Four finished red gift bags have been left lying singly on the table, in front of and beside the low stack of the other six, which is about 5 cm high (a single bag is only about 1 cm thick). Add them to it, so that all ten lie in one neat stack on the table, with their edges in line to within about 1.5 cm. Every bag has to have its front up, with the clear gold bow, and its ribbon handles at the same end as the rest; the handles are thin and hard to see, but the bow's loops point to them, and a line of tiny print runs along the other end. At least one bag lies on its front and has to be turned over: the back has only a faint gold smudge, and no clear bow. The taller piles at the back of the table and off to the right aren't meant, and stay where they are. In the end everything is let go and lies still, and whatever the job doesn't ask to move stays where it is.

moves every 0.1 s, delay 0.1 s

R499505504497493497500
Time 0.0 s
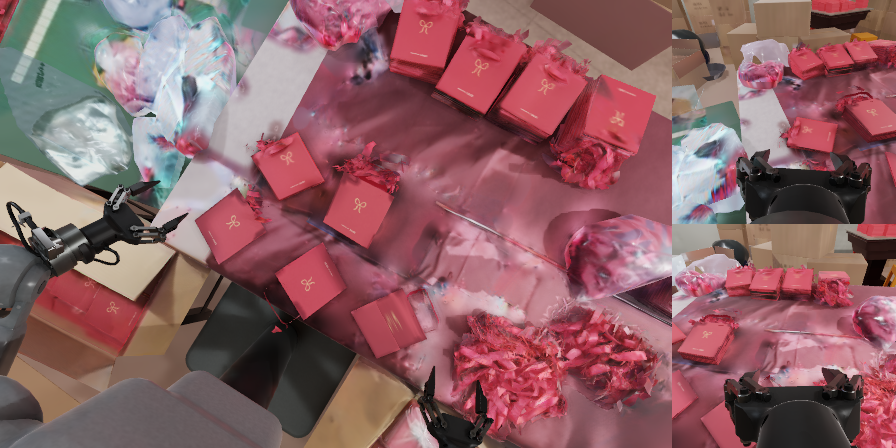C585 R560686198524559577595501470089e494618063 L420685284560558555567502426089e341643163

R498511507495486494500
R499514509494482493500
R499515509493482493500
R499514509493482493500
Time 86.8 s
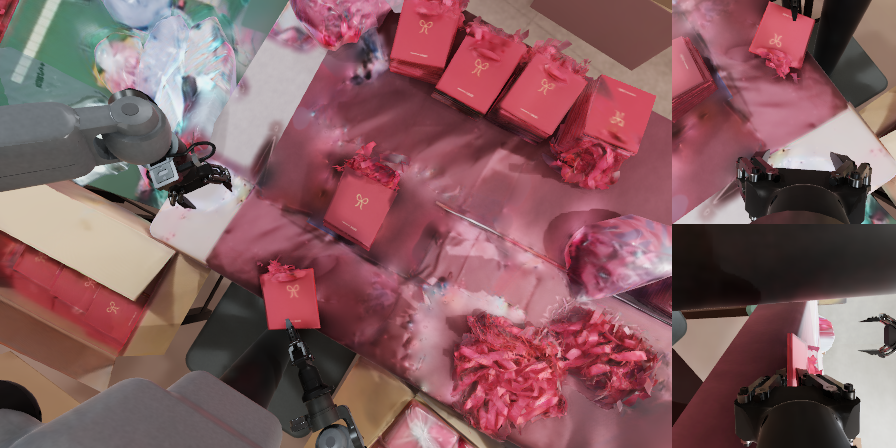C585 R469734216460531586488405529012e547649101 L432705285512597477409501457090e349596273

R502483500498500499489
R501483499499500499491
R502486498499500499493
R504481499498500499495
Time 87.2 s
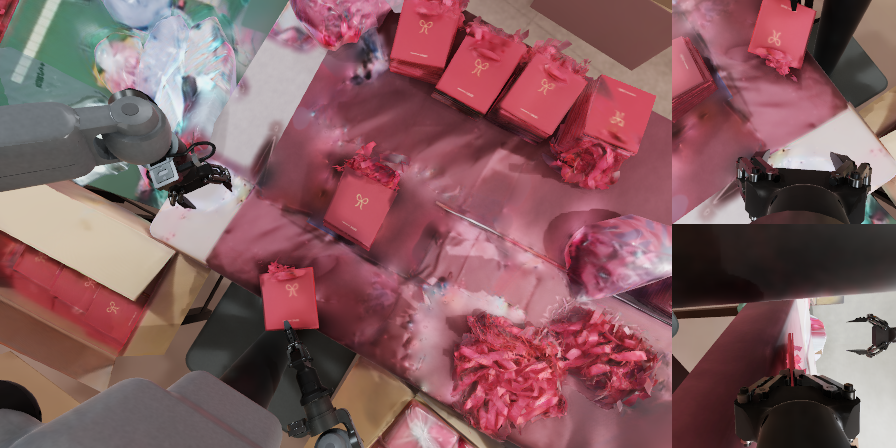C585 R469727217460532586487405529005e551644101 L432705285512597477409501457090e349596273

R505471501
R511457509
R516451514e526467507
R513467511e519478507
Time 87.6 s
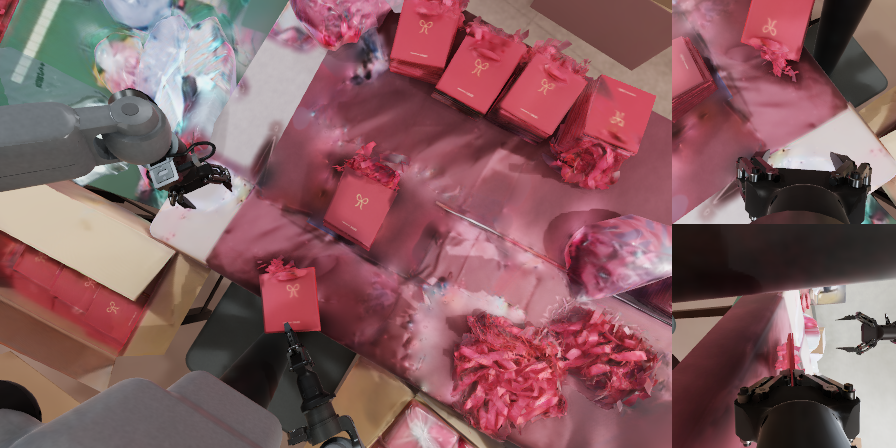C585 R472713220461534585487406531005e556637101 L432705285512597477409501457090e349596273

R505487504
hold
hold
hold
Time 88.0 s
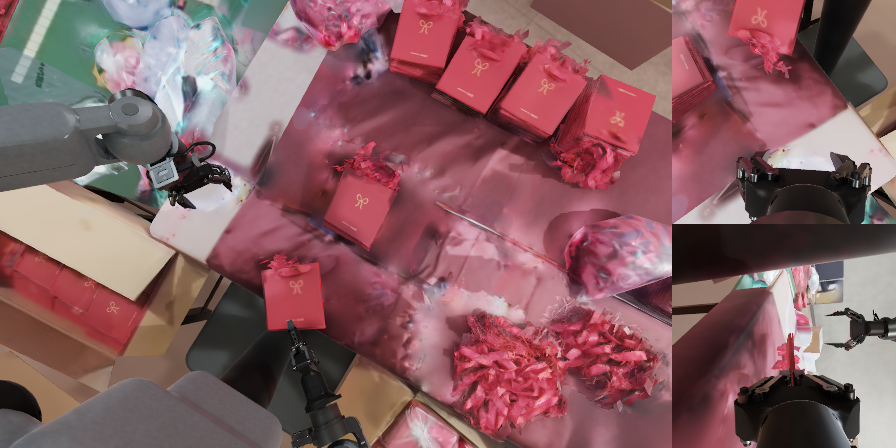C585 R473710221460533585486406530005e560633102 L432705285512597477409501457090e349596273

hold
R509496512501499501496
R517492524502498501496
R521491528503498499496
R520491528502498499496
R521490529502498500496
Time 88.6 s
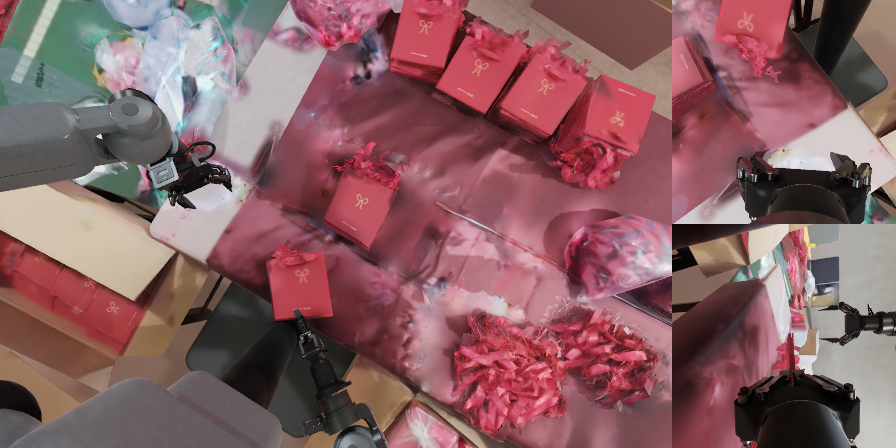C585 R478707229457532584487405529005e561633105 L432705285512597477409501457090e349596273

R524488533503498500496
R517493521
R516493522502499500496e506501511
R516492526502498501496e507502514
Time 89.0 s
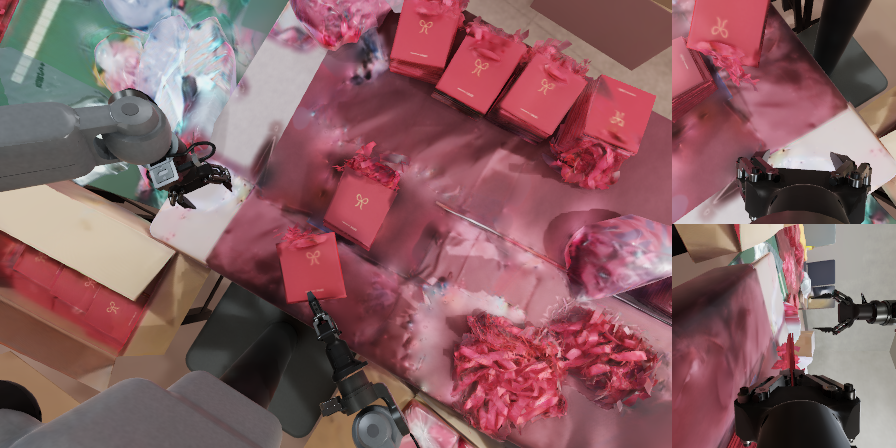C585 R484703238454529584488404527005e563633108 L432705285512597477409501457090e349596273

R523489534503498500496
R515492522
R514492524502502499496
R513492528501504500496
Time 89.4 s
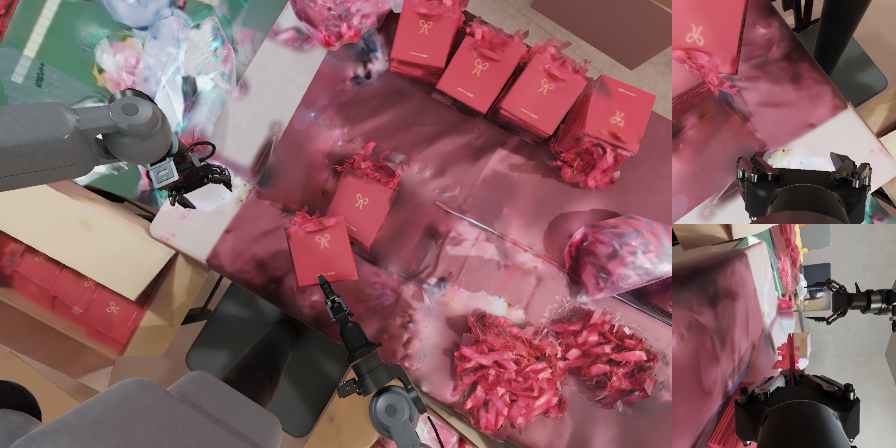C585 R491701248453528584487404525005e565635112 L432705285512597477409501457090e349596273

R516488536501506500496
R510491524501504500496
R507490524501506501496
R510492530500510500496
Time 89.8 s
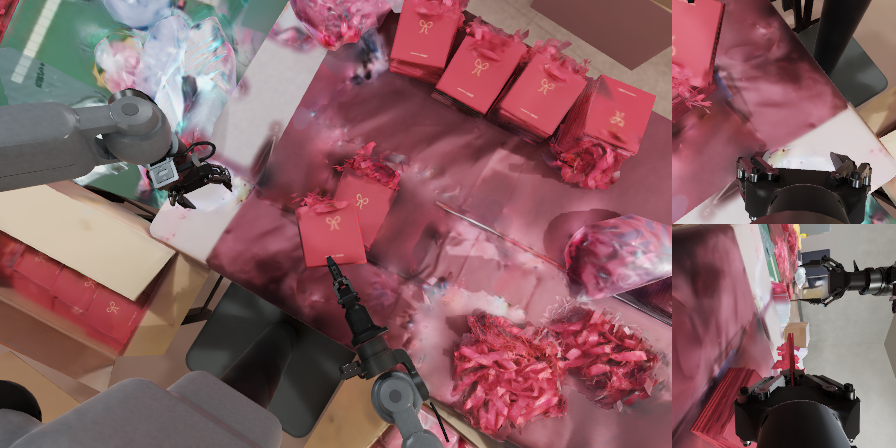C585 R497698258460528587489404526005e564640116 L432705285512597477409501457090e349596273

R509488537500512500496
R508489536501515501496e492525520
R508491535501518501496e488529523
R502501523500518501496
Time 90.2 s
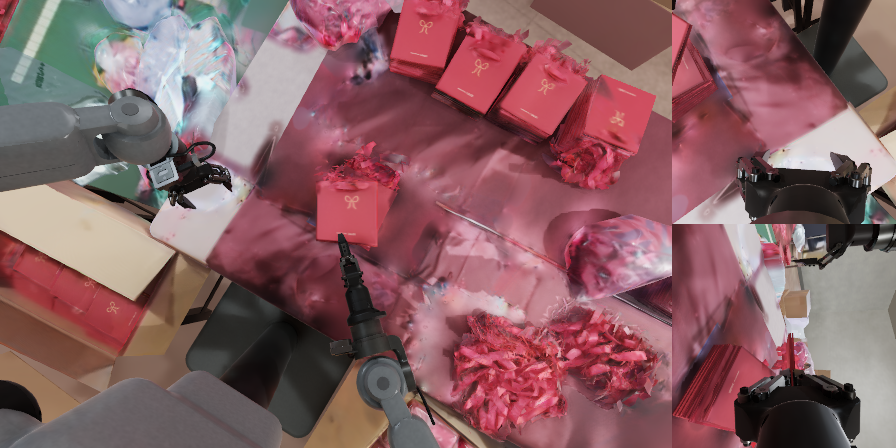C585 R504697272482529594494404529005e560649121 L432705285512597477409501457090e349596273

R498505516500517502496
R496512508499517502496
R498514507500518502496
R497514507500516502496e456538504
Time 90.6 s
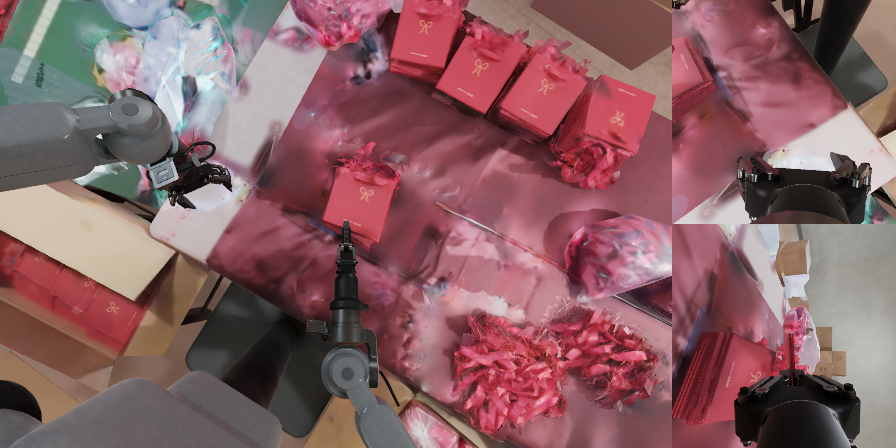C585 R507699277508529595501404529005e550661126 L432705285512597477409501457090e349596273

R497514506499514502496e440541494
R499515504500509502496
R497519500500504503496
R499517499497501501540
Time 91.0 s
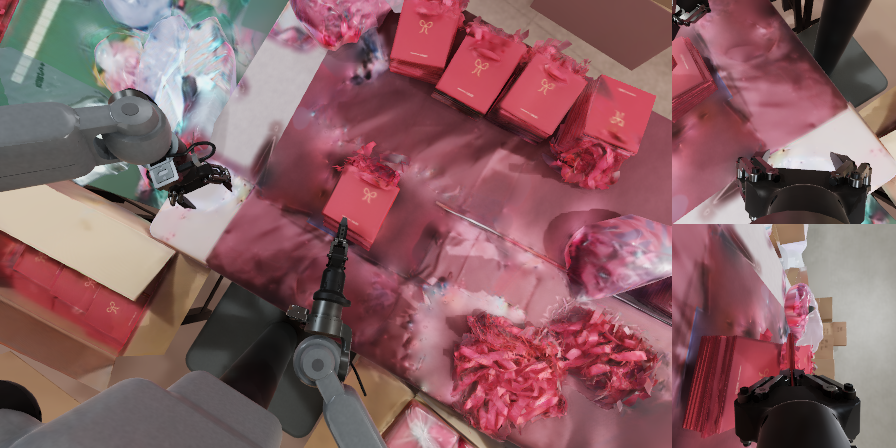C585 R507705278519529594506404528005e535672125 L432705285512597477409501457090e349596273

R500512499495501501540e481507493
R500507501494500502540e479509494
R500507501493501503521
R501506503492501502508
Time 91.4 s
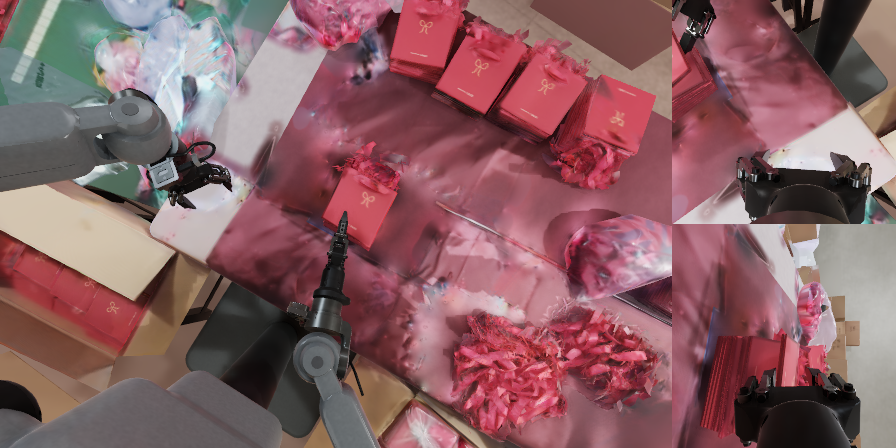C585 R507710278518538591508408538050e530674124 L432705285512597477409501457090e349596273

R501505505492500502500e487508507
R500508506491500502500e482510506
R501513503491502503500
R497508494495501502500
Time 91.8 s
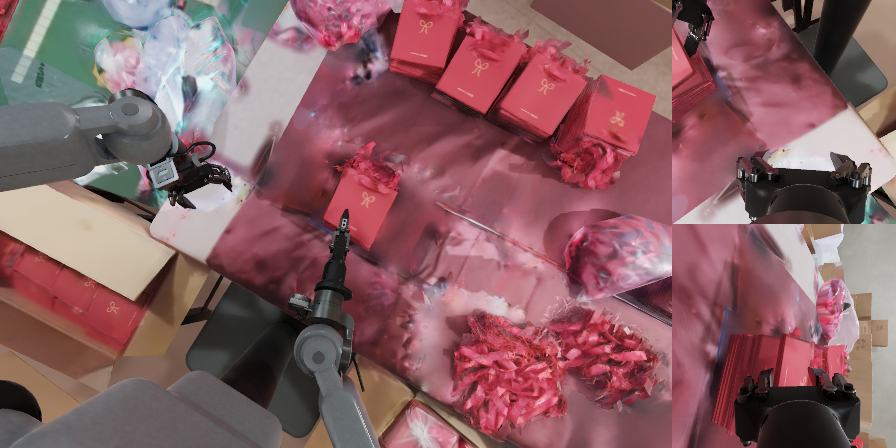C585 R507715278517551584510414550052e527676125 L432705285512597477409501457090e349596273

R497501485
R496500475e482497470
R495501474e477497466
R495502477
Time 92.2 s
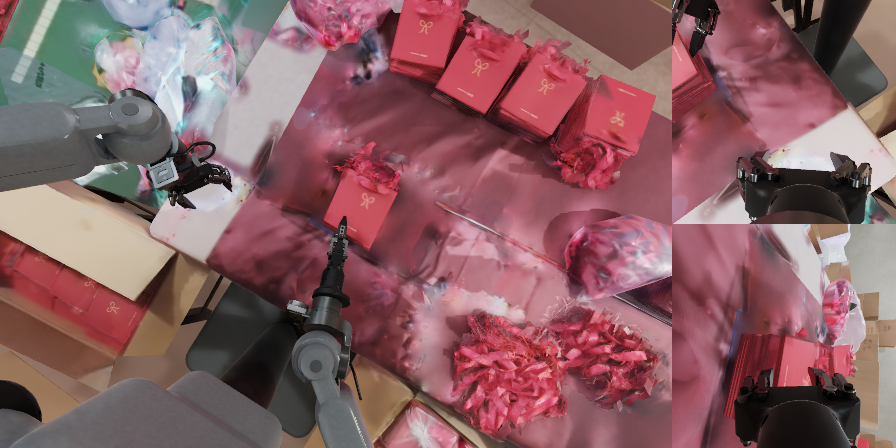C585 R505715271517551584510414550052e523676120 L432705285512597477409501457090e349596273

R495487482
R498472484e490495482
R499478490e489498487
R499493496
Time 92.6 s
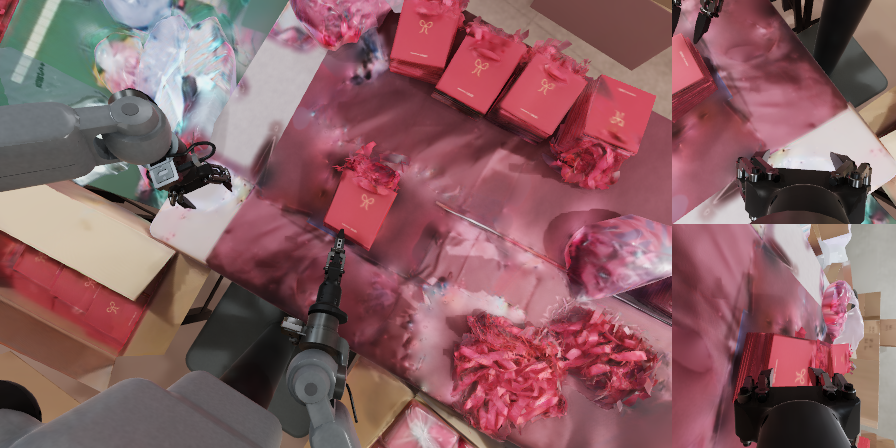C585 R504707266517552584510414550052e520674114 L432705285512597477409501457090e349596273

hold
hold
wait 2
R499486496
R497470493
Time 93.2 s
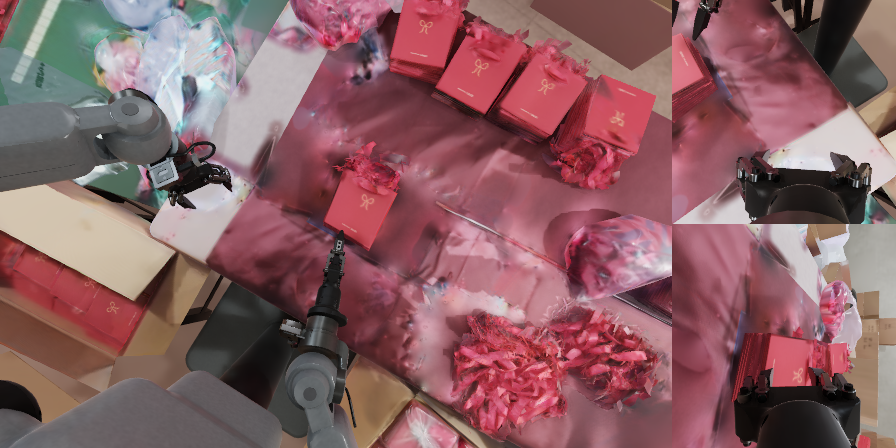C585 R504707265517553583511415552052e518674113 L432705285512597477409501457090e349596273

R496458492
R495458492e486502494
R497474496e484502495
R498490499
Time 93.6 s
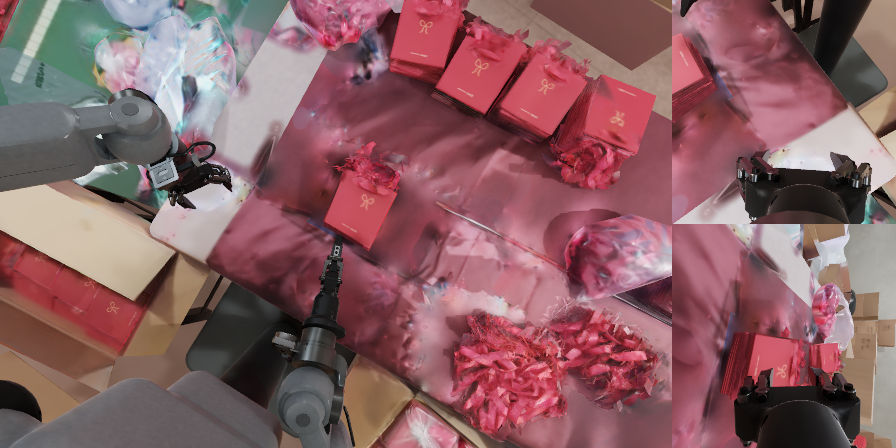C585 R502693262517552584510414551052e517674112 L432705285512597477409501457090e349596273

hold
hold
hold
hold
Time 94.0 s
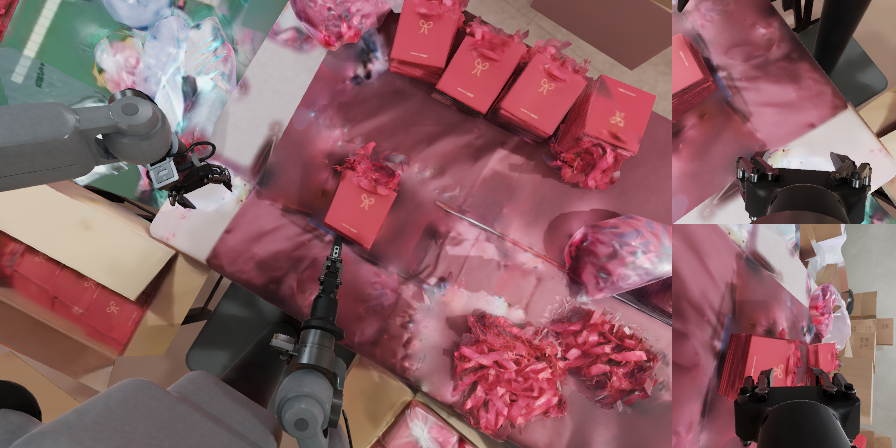C585 R502693262517552584511414551052e515675111 L432705285512597477409501457090e349596273

hold
hold
hold
hold
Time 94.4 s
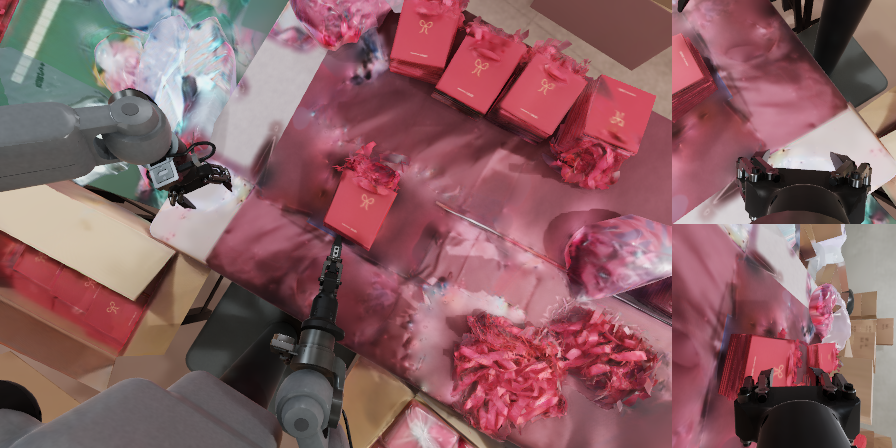C585 R502693262517552584511415551052e515675111 L432705285512597477409501457090e349596273

hold
hold
hold
hold
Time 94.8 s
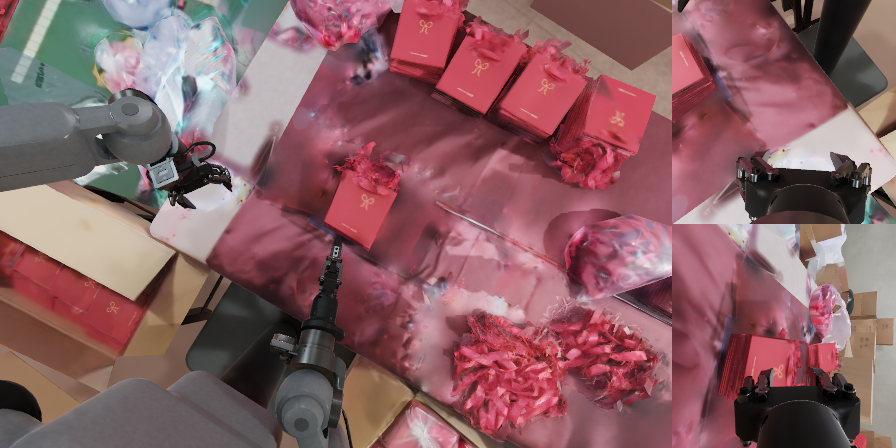C585 R502693262517552584511415551052e515675111 L432705285512597477409501457090e349596273

hold
hold
hold
hold
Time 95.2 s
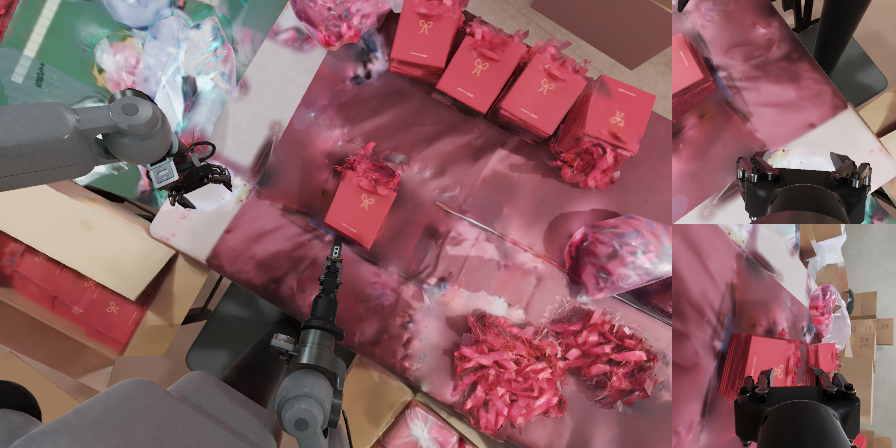C585 R502693262517552584511415551052e515675111 L432705285512597477409501457090e349596273

done
